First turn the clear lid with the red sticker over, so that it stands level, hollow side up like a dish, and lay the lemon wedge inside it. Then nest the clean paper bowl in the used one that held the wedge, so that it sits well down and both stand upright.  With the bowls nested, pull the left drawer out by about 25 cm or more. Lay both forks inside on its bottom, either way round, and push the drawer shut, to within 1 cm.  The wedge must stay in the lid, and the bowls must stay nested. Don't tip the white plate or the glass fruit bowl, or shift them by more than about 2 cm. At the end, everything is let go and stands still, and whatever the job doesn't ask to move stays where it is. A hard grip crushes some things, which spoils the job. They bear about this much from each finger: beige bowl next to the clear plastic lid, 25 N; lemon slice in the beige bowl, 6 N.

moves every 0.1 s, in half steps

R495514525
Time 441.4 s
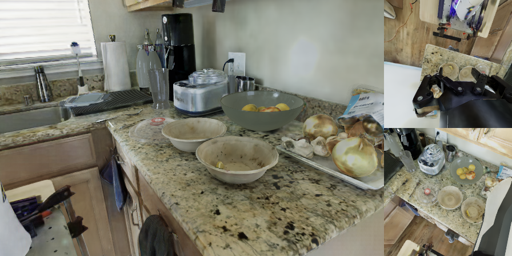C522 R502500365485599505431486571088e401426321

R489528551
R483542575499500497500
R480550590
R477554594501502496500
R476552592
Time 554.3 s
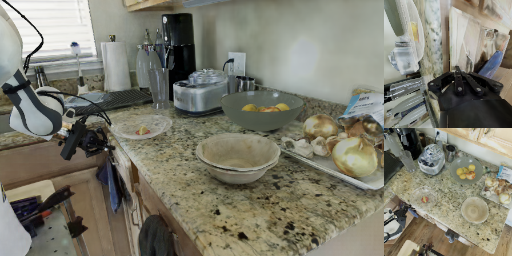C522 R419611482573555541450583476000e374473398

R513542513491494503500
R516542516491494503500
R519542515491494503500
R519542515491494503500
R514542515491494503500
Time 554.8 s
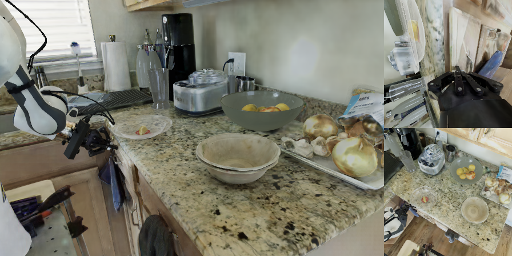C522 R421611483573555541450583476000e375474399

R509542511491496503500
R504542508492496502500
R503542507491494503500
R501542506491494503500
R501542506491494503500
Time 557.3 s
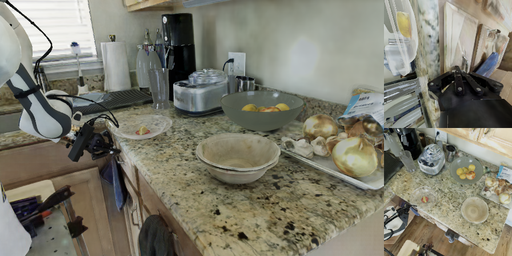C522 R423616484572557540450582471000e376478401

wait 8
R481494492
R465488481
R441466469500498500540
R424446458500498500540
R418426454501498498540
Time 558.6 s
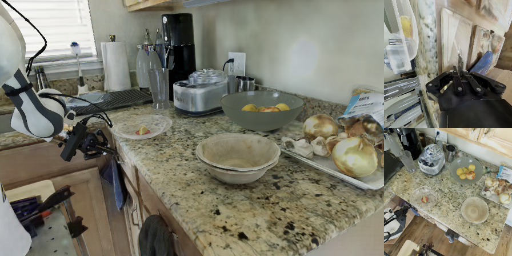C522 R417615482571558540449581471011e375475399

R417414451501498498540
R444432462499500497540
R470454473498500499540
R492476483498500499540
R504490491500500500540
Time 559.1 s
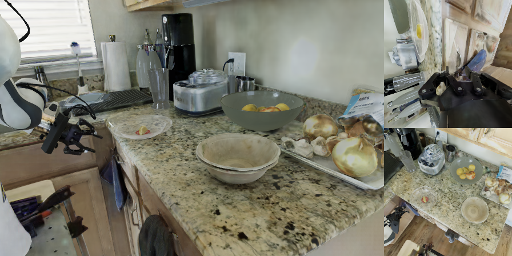C522 R407604476571558540449581471060e373465392

R505496493501500498533
R501496498501500498524
R501496503501500498515
R498496503503500499506
R498496503
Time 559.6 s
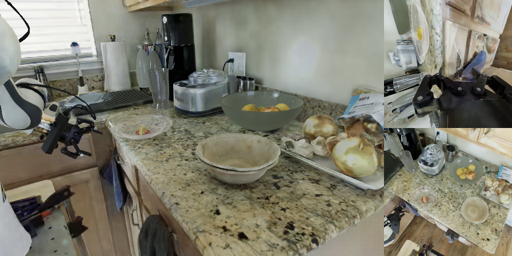C522 R407604476571558540450581471088e373465392

R498496503
R498498503
hold
hold
hold
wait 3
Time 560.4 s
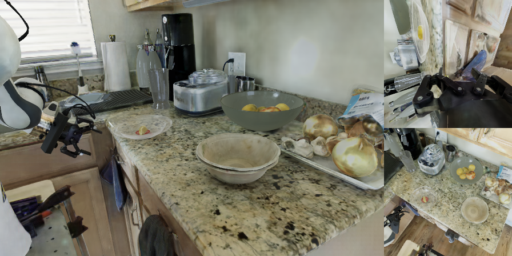C522 R407604476571558540450582472088e373465392

hold
hold
hold
hold
hold
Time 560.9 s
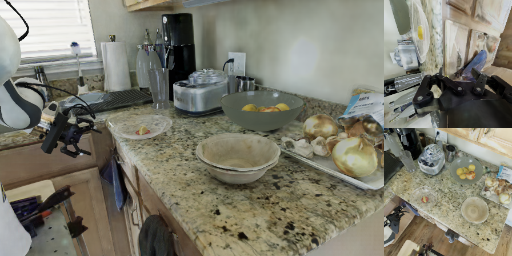C522 R407604476571558540450582472088e373465392

hold
hold
hold
hold
hold
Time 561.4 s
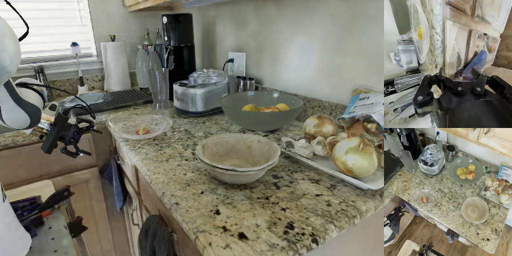C522 R407604476571558540450582472088e373465392

hold
hold
hold
hold
hold
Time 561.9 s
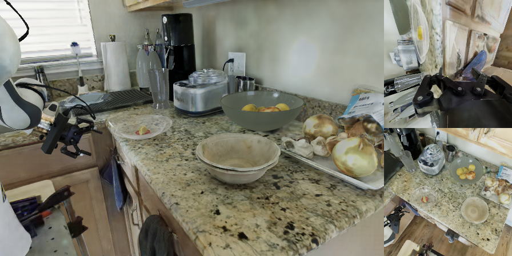C522 R407604476571558540450582472088e372465392

done
